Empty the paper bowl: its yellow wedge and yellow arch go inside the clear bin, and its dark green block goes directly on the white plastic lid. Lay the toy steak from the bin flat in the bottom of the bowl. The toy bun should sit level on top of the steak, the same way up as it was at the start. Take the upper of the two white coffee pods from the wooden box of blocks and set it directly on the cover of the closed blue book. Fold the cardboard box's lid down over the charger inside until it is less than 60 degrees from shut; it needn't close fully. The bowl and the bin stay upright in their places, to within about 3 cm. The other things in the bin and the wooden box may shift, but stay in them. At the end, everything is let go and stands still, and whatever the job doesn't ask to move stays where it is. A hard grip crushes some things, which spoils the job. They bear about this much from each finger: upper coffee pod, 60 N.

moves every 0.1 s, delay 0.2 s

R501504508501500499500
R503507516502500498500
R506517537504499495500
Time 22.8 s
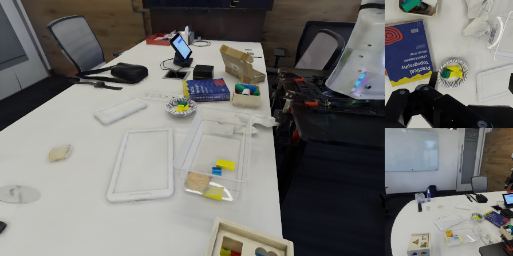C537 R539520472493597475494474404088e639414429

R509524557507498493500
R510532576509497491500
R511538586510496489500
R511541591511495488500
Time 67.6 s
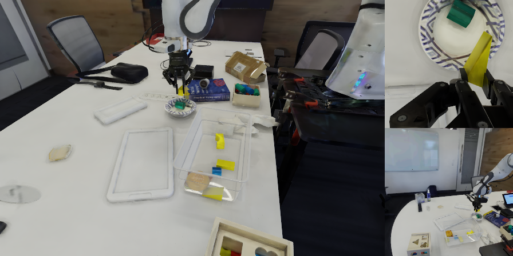C537 R486593439503600495600497504023e574452432

R553481417501489502490
R550491418501489503490
R548502421501489504490
R545510423501489504490
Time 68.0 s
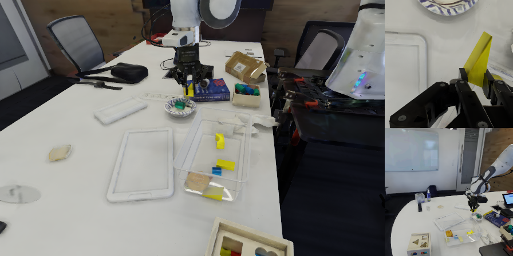C537 R500583410505600497598496517023e583439421

R541526429501490504490
R536538434501491504490
R527553448500493503490
R518566462500495503490
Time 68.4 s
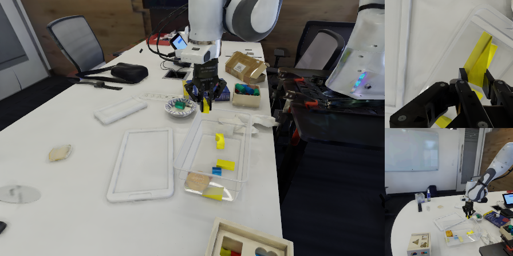C537 R511588389503600500596497527023e584438412

R508568479499497503490
R500565490499499503490
R494553496
R490543497
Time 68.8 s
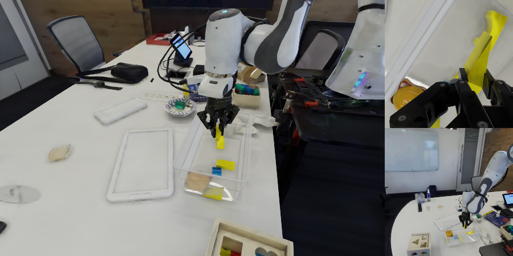C537 R520605377503600501594497533023e579446404

R490532497
R491524495
R492515495
R493508495
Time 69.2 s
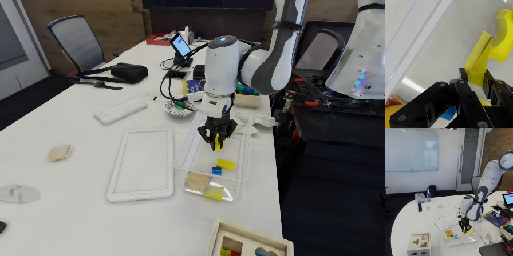C537 R519618378503600501594497534023e572456401

R494504496
R495501496
R496501497499500502515
R497501497499500502515
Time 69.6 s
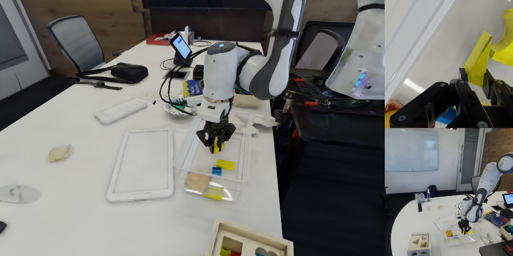C537 R518620377502600501594498534023e571459401

R499502498500500501515
R499502499500500501509
hold
hold
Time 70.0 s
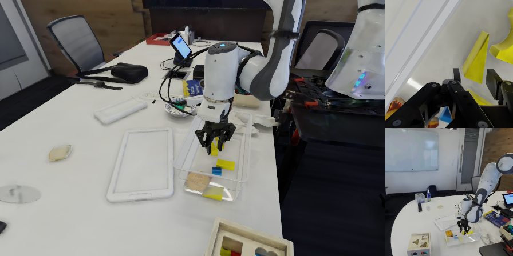C537 R518620376501600500594499534039e571459401

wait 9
R501489500
R501479500
R501462501
R503447501
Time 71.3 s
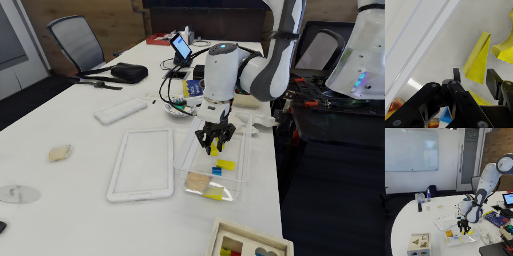C537 R517620376500600500594500534039e571458400

R505428508500501498500
R507414514500503497500
R502417535500506497500
R498426553500509498500
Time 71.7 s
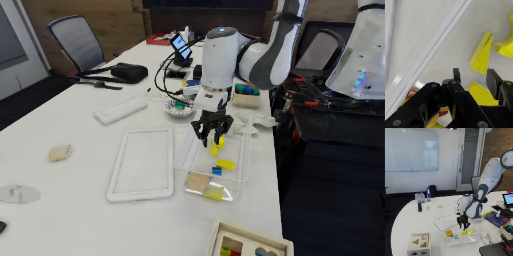C537 R514608376498600500594502533039e575451402

R493450571500512498505
R491471579500514498505
R488487582499514498506
R484496582499514498500
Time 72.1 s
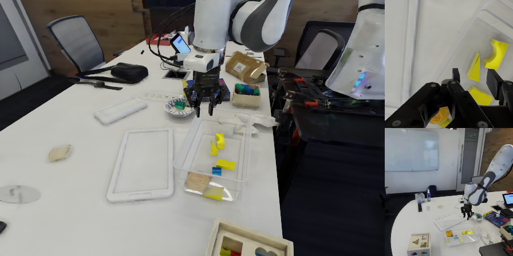C537 R507589392497600503597502523042e584438411

R480499580499514499505
R474500578499514499500
R471506576498514499506
R469512576498513499500
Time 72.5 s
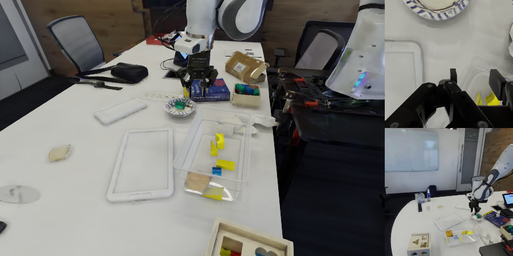C537 R500586423496600506600504504050e583439421

R469525573498513499500
R469535571498512500500
R474550555497509499500
R477560541497506499500
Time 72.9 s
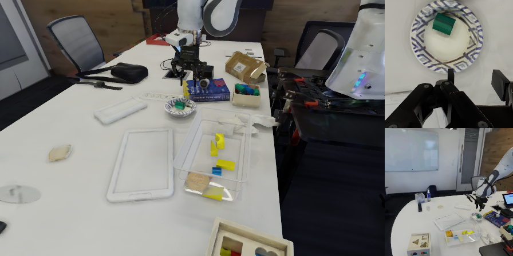C537 R492590448496600508599505488052e578446429

R482561521497503499500
R485558508497501500500
R488545500497500501500
R491533498497500501500
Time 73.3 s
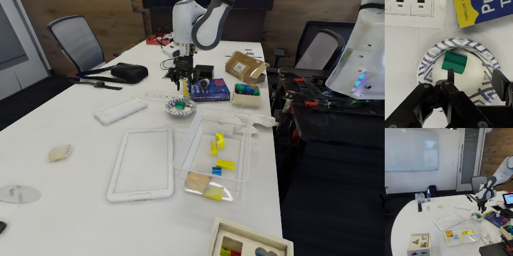C537 R488606459498600508598504482052e571458435

R492518499497500501500
R493508499497500501500
R494502499497500501500
R496500498497500501500
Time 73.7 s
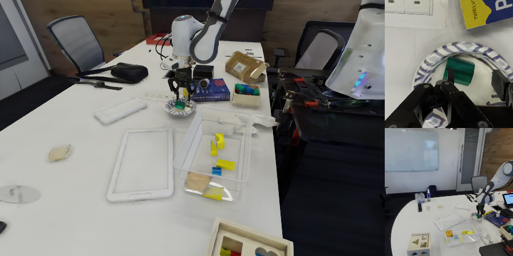C537 R487614459498600508598504482052e567466435

R498500498497500501500
R500501498
R500501498
R500501498
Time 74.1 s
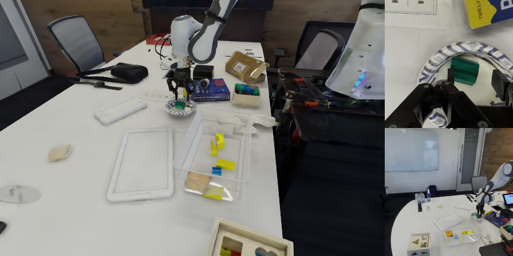C537 R486614459497600507598504482052e567466435

R500501498
hold
hold
hold
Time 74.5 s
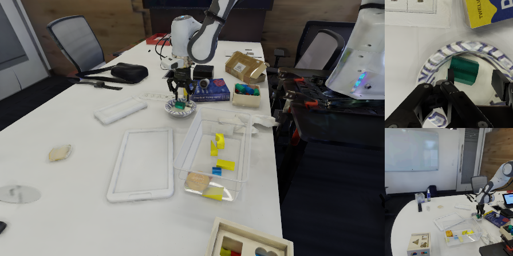C537 R486614459497600506598504482052e567466436

hold
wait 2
R497500498498506499500
R494500497496513498500
R491500496495518497500
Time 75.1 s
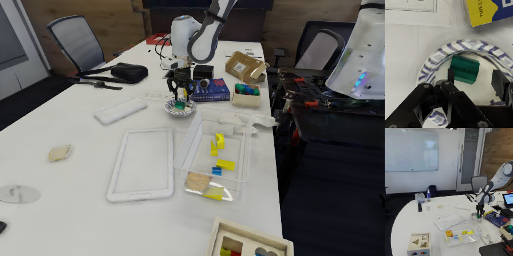C537 R486614458496600505598505482052e567467436

R489500495495521496500
R491503496496517496500
R494505496498513496500
R497510498499508497500
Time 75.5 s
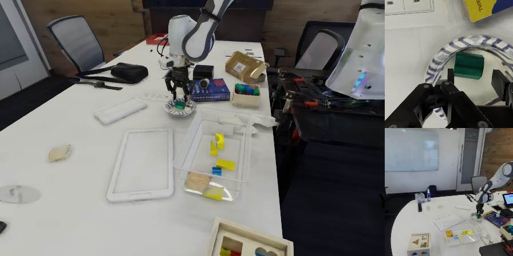C537 R483614457498600501594502466052e566468436

R500514499500506497500
R501516499500504498500
R501517499500504498500
R500516499500503498500
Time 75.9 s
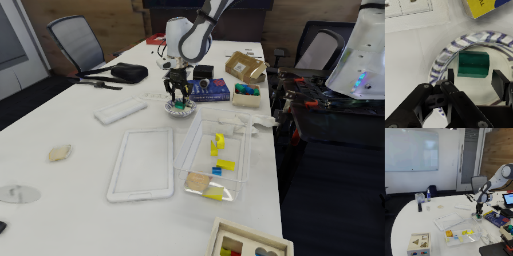C537 R482617457499600500593501462052e565472437

R499515499500503499500
R498510500500503499500
R498506500500503499500
R498502500501503499500
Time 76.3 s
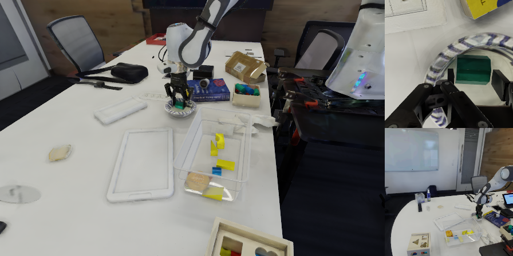C537 R483621457500600499593500462052e565475437

R498500500501503499500
R499499500501503499500
R500500499501503499500
R501500499501502499460
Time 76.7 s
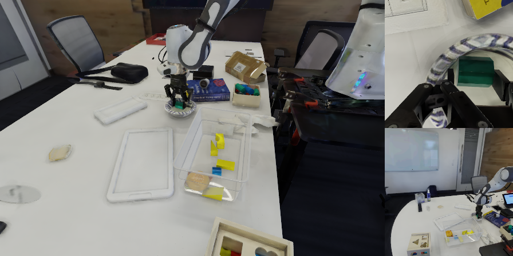C537 R482622457500600499592500462052e564476437

R501500499501501499460
R501500500501501499460
R501500500501500499460
R501500501501500499460
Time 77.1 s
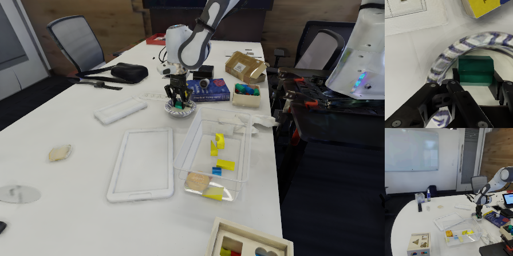C537 R482622456500600499591500459040e564476437

R501500502501499499460
R501500503
R501500503
R501500503
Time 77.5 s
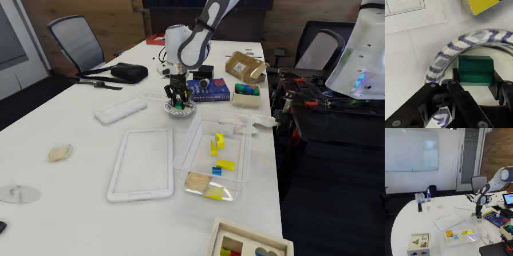C537 R482622456500600499591499459040e564476436

R501500502
hold
hold
hold
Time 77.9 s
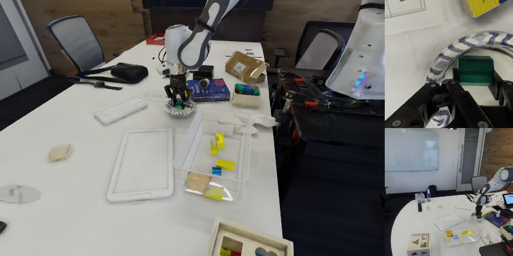C537 R482622457501600500592499460040e564476436

hold
R501492500
R501484500
R502475500
R502467499
R501459487499502500490
R501455475499503500490
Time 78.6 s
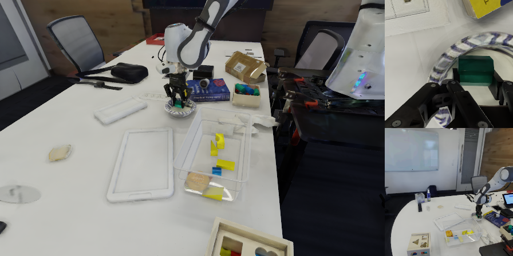C537 R481620457500600500592500460040e564475436

R499458450499506499490
R496464430499508499490
R494473416499509499490
R492481412500510499490
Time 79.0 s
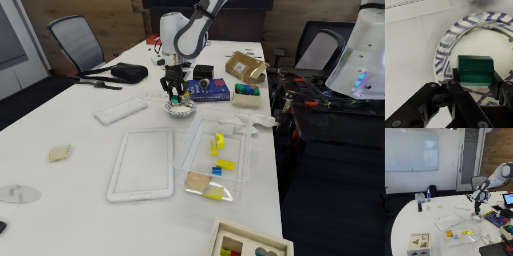C537 R477609447500600500590500456040e565469430

R492488413500510499490
R489491417499511500490
R485494419499512500490
R481496420498512500490
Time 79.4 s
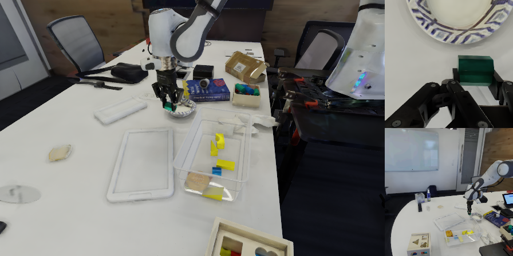C537 R474605422501600501586500449040e565466419

R479502419498512500490
R477507417498512500490
R476514421498512500490
R475519424498511501490
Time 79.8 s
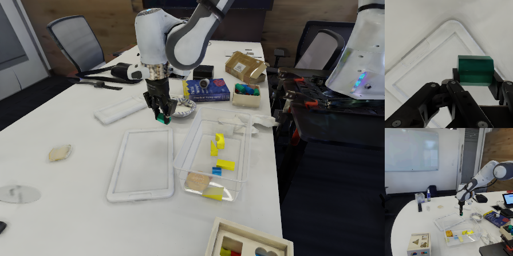C537 R470603394501600502580500440040e565471405

R477528439498509501490
R479534452497507501490
R484536472497505500490
R488536486497504500490
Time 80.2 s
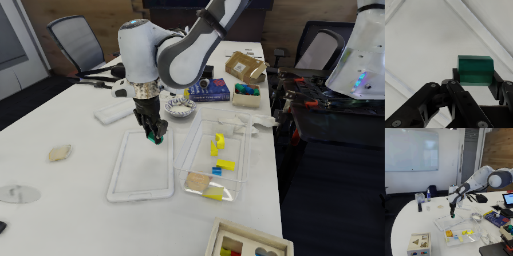C537 R465609373501600503575501433040e565482397

R491530495497503500490
R494523498497503500490
R495513497496502500490
R496505496496502500490
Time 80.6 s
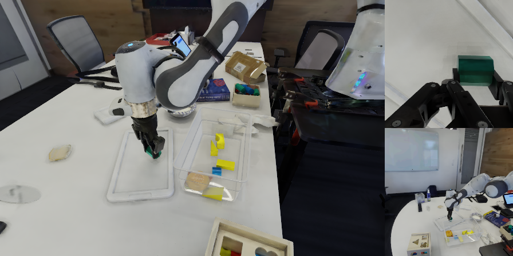C537 R464619370501600503573502432040e564493395

R496500496496502500490
R497499496496502500490
R498499497496502500515
R498500497496502499515
